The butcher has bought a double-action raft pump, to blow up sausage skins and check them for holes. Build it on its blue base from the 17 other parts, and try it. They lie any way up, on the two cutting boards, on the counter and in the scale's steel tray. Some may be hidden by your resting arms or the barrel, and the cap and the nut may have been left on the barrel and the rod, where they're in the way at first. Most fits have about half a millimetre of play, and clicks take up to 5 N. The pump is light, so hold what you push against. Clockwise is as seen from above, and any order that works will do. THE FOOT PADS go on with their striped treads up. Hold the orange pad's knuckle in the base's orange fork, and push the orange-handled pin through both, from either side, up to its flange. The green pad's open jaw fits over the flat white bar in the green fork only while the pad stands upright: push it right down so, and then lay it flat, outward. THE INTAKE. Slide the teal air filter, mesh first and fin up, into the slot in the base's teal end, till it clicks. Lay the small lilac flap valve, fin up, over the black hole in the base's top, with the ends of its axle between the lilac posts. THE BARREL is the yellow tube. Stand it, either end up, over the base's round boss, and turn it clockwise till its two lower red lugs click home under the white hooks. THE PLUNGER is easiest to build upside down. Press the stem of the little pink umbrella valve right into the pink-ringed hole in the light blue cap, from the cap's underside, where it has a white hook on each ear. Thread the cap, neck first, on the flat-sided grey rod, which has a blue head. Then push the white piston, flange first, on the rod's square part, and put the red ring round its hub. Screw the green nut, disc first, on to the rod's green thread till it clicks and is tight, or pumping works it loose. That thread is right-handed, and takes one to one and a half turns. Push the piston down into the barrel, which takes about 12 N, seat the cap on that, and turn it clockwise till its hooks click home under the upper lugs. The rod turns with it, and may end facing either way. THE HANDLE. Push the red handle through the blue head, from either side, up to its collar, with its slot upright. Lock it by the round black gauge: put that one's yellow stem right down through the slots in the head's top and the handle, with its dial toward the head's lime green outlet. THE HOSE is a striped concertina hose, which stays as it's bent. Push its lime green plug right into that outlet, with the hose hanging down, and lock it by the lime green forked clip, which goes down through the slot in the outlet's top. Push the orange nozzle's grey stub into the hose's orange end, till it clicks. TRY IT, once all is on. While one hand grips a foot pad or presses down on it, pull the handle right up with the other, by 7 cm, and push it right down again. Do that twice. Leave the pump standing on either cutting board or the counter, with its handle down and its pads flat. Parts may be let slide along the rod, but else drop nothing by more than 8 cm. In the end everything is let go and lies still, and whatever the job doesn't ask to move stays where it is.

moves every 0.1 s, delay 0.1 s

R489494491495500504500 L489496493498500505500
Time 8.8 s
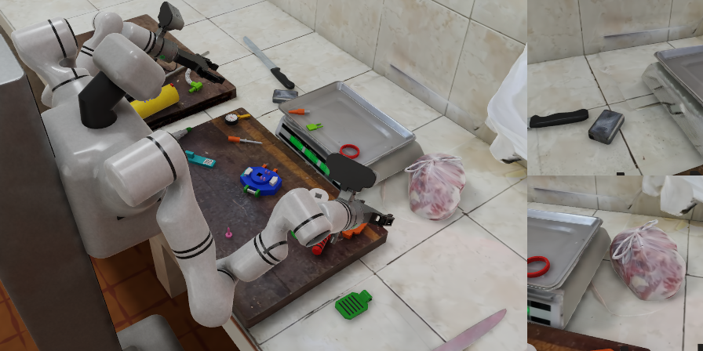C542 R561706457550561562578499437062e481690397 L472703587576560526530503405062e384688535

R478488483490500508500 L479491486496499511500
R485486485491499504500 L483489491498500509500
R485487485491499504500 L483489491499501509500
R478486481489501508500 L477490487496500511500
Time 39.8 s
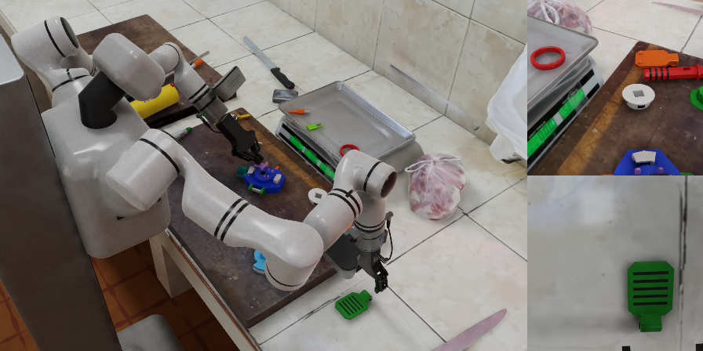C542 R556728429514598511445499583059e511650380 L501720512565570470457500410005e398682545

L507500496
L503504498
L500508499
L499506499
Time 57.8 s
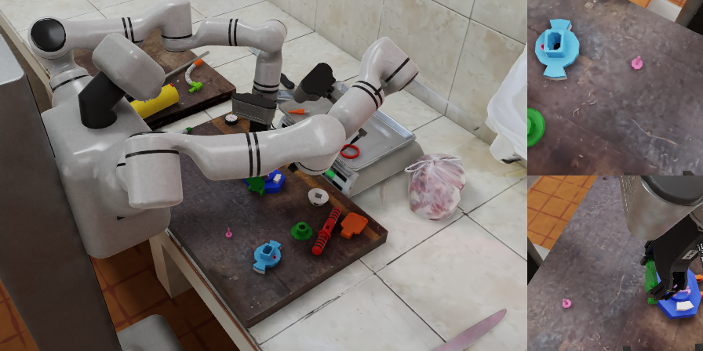C542 R521691481457587525551500586058e522634423 L496717499488597477410499544049e455637527

L500506501
L500507502
L501508503
L501507504
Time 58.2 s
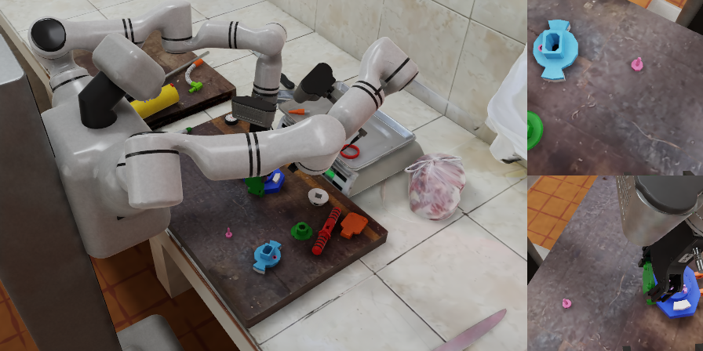C542 R521691481457587525551500586058e522634423 L496719498488596476410500544049e455638527

L501508504
L500508501508499496490
L499509499514499494490
L500508501517502492490
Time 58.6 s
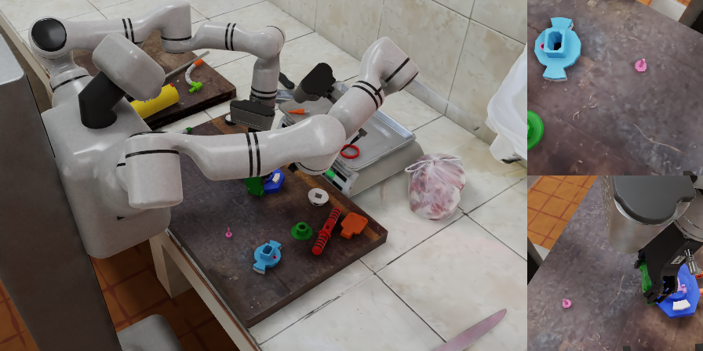C542 R521691481457587525551500586058e522634423 L495719497489597478409499542050e455638528

L501507503518501491490
L502506506512502494490
L502505507511502495490
L503506506513500494490
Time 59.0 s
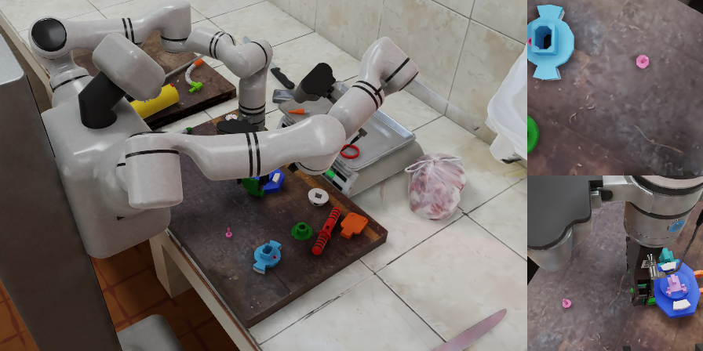C542 R521691481457587525551500586058e522634423 L494721494498600497410500543050e455638528

L503505506513501494490
L503505507513501494490
L502505506515501493490
L503505507513501494490
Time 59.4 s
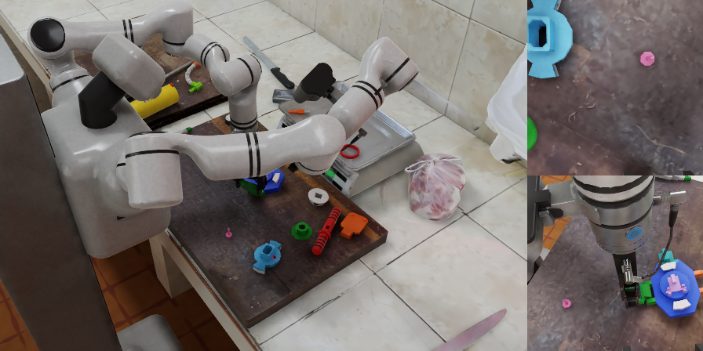C542 R521691481457587525551500586058e522634423 L494723493505599512409500542050e456637524

L501502504507501498490
L501500502
L502499502
L502499502
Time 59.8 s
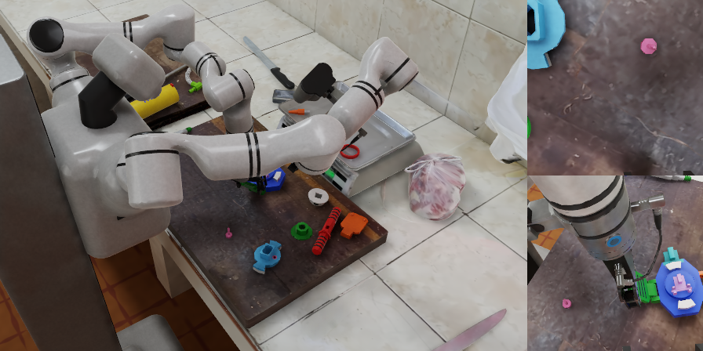C542 R521691481457587525551500586058e522634423 L494724494508598521410499543050e457637519

L501500502
hold
L499502498500500499508
L498505494
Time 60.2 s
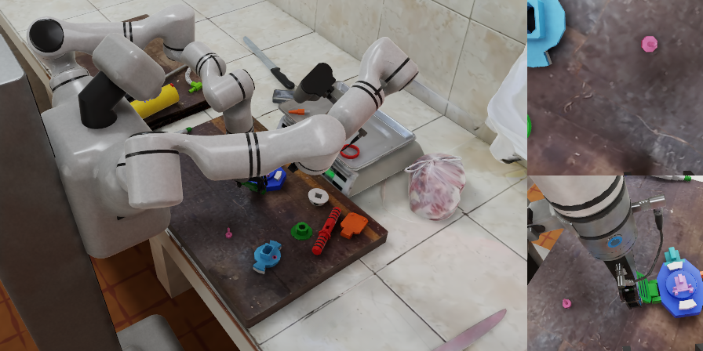C542 R521691481457587525551500586058e522634423 L494724494509597521410499543050e457637519

L497507492
L496509491
L496510491
L496510492
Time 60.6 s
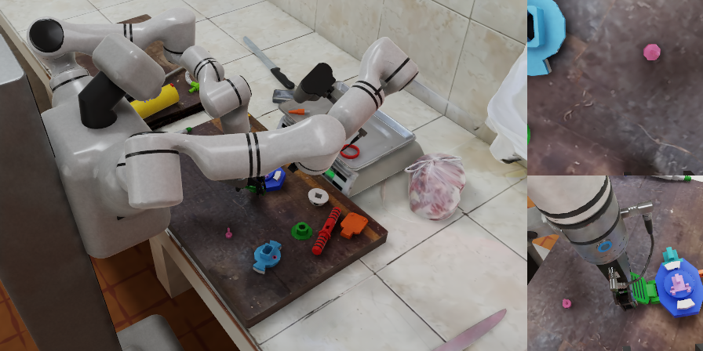C542 R521691481457587525551500586058e522634423 L493726492510597521410500543050e457639518

L497510493
L498511494
L499507496e501496497
L499506497e501495498
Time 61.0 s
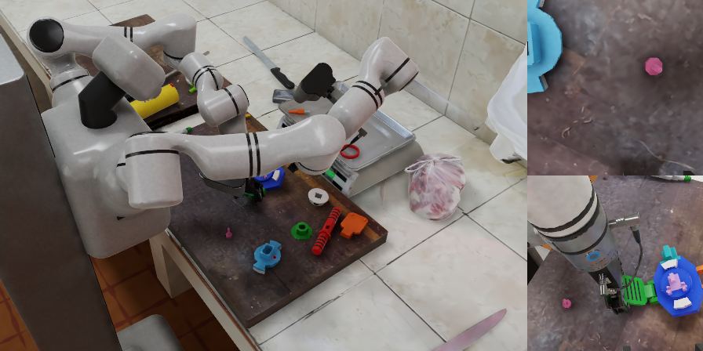C542 R521691481457587525551500586058e522634423 L492730490509597521410499544050e457640516

L500505498
L499507497
L499508497
L499508498
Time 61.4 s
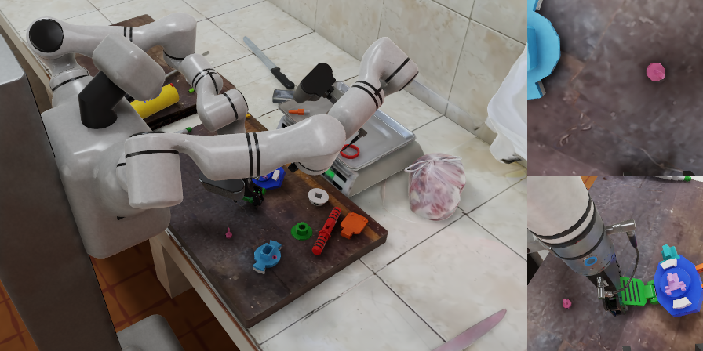C542 R521691481457587525551500586058e522634423 L492732489510597521410499543050e458640516

L499507498
L499504499
L500502500e501495499
L500502500e501495499
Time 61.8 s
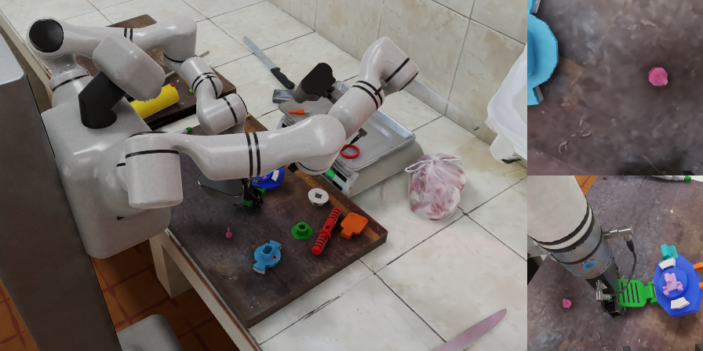C542 R521691481457587525551500586058e522634423 L491734488510597521410499544050e458641515

hold
hold
hold
L500500500500500500514
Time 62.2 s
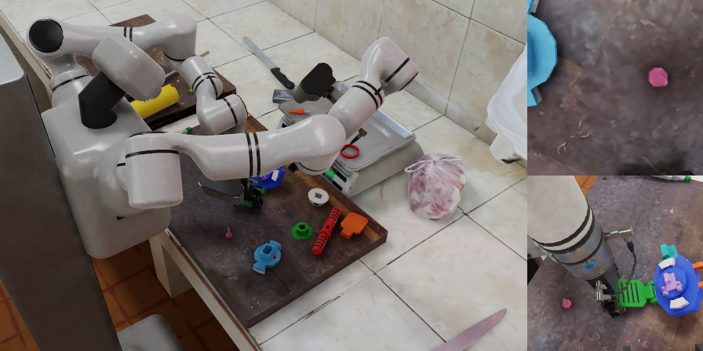C542 R521691481457587525551500586058e522634423 L491734488509597521410499544050e458640515

L500500499500500500510
L500500499500500500506
hold
hold
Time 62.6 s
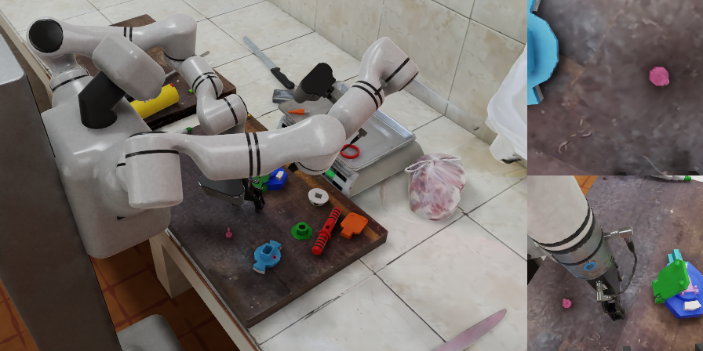C542 R521691481457587525551500586058e522634423 L492734489510597521410500543059e458640515

hold
L499487498
L498474496
L504470505
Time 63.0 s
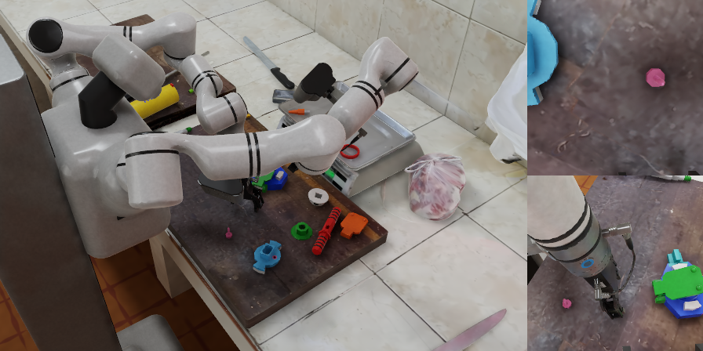C542 R521691481457587525551500586058e522634423 L491731488509597521410499543059e458638515

L508476515
L509480518
L505486512
L504490510
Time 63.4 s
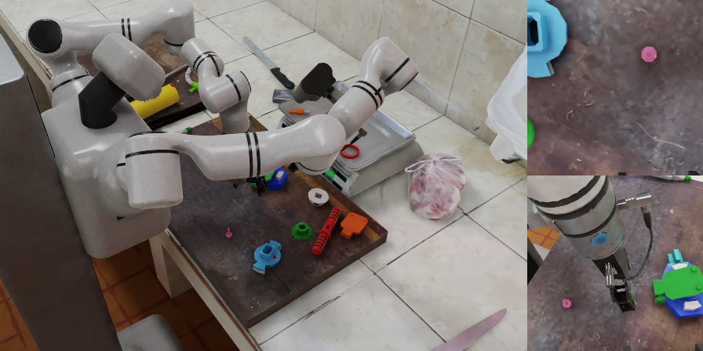C542 R521691481457587525551500586058e522634423 L493723492510597521410499544059e458633518

L504492509
L504492508
L503493507
Re501495497 L503494506
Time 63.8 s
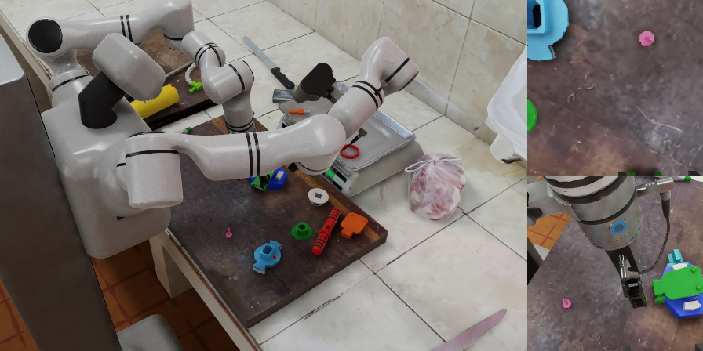C542 R521691481457587525551500586058e522634423 L495719495510597521410499544059e457631520

Re501494496 L503495506
L502495505
L502495505
L502497504
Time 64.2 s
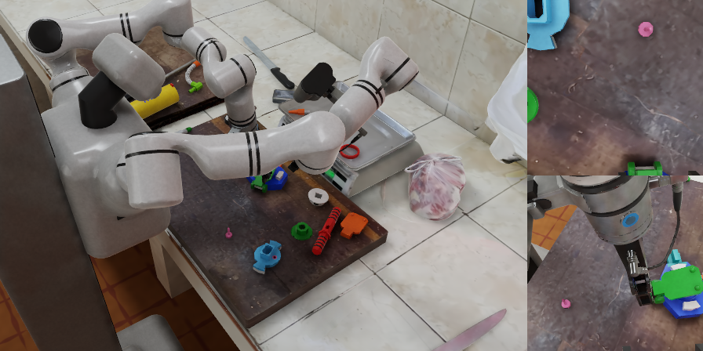C542 R521691481457587526551500586058e523632423 L496717498510597521410499544059e457630521

L501498502
hold
hold
hold
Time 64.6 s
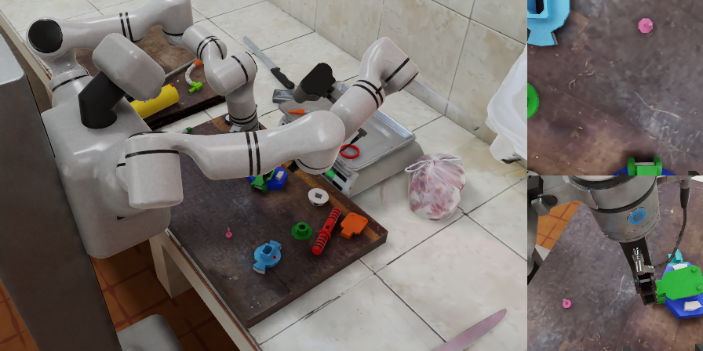C542 R520691481457586525551500586058e523632422 L496716498510597521410499543059e457629522

hold
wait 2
L506497513496500502500
L512494526493500503500
L511494525496497501500
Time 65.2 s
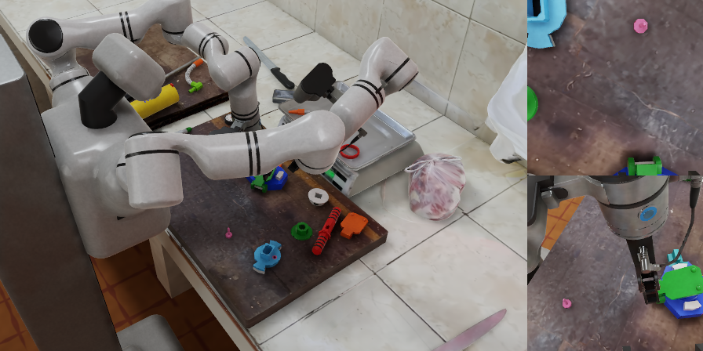C542 R521691481457587525551500586058e523632422 L496716499508598519411499546059e457629523

L510494522496497502500
L510494521494500503500
L512494526495497502500
L508495520495498502500
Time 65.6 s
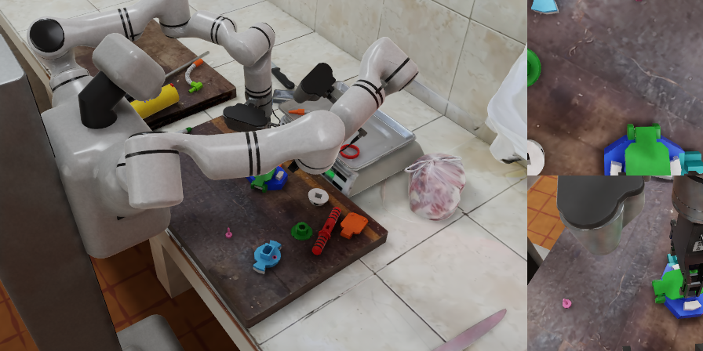C542 R521691481457587525551500586058e523632422 L502713509505599512411499545059e455629529

L505497510497498501500
L504498509
L504498508498500501500
L504498509
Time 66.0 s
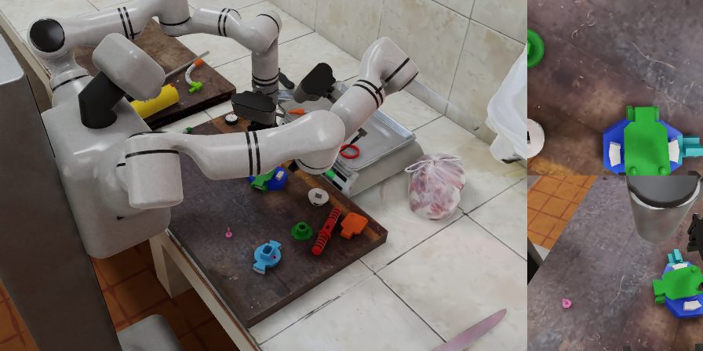C542 R521691481457587525551500586058e523632422 L504712515503600507410499543059e454628530

L503498507498499501500
L503498505
L503498505498500500500
L503499504
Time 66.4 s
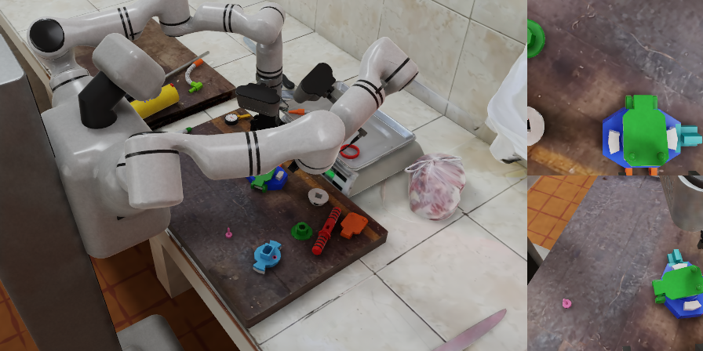C542 R521691481457587525551500586058e523632422 L506711519501600504410499543059e455628529

L503499506498499501500
L502499504
hold
L500500497
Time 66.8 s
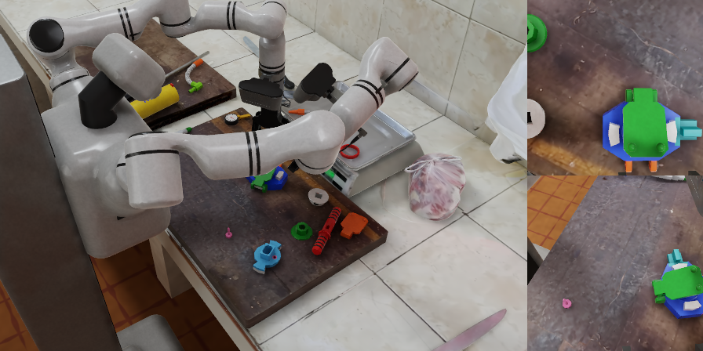C542 R521691481457587525551500586058e523632422 L507710521501600502410500543059e455628528

hold
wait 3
L495511490497500502500
L491521480493501504500
L492517484494501503500
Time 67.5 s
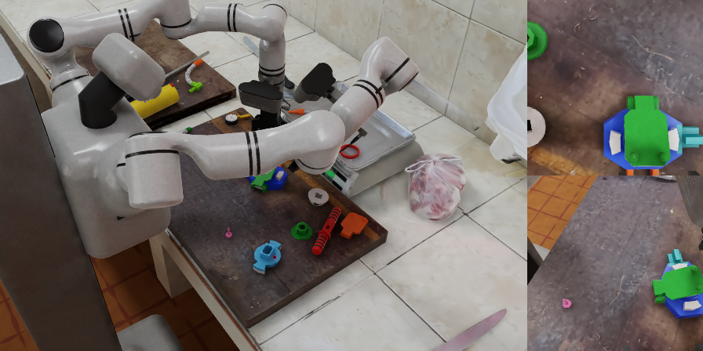C542 R521691481457587525551500586058e523632422 L506713518499600499410499543059e455629527

L494515487496499502500
L494516487495500502500
L493517485495500503500
L496511492497499502500
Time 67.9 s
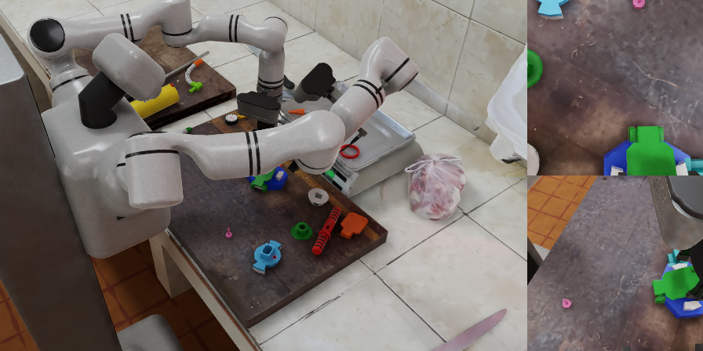C542 R521691481457587525551500586058e523632422 L503719512495600492410499544059e456633527

L498510495
L499511498
L498512498
L498510500
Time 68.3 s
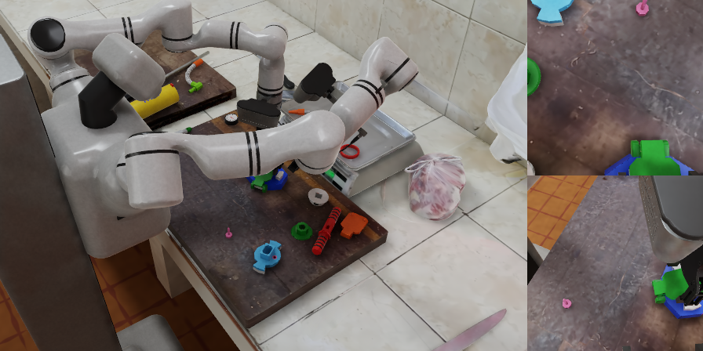C542 R521691481457587525551500586058e523632422 L502723510494599490410499543059e456636526

L499506500
L499506501
L500507501
L499509501
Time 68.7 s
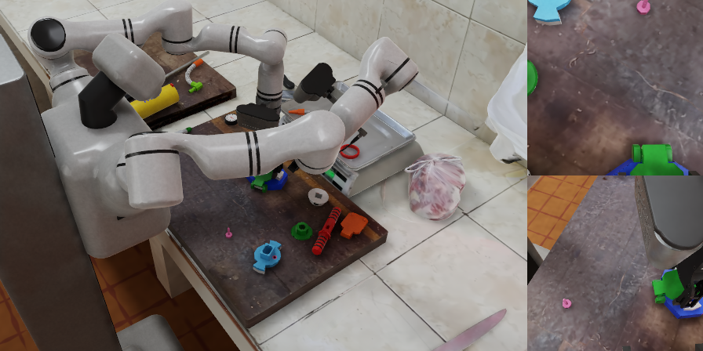C542 R521691481457587525551500586058e523632422 L502726509494599490410499543059e456637526

Re500495497 L499508501
Re500495497 L499504502500500501477
L500502501500500500477
L500500500500500500485
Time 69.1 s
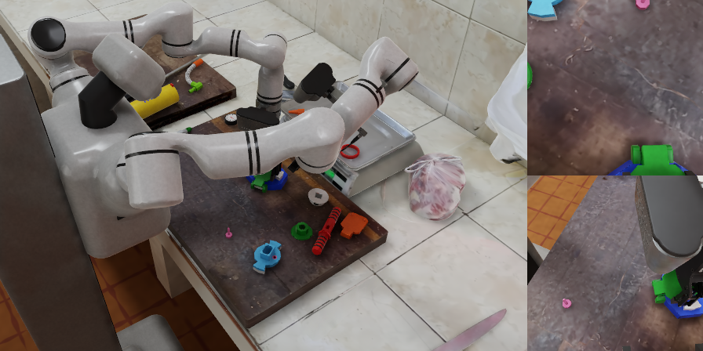C542 R521691481457587525551500586058e523631422 L501728509493599490410499543050e456639525

L500500501500501500487
L501500502500500500487
L500500500500500500487
hold
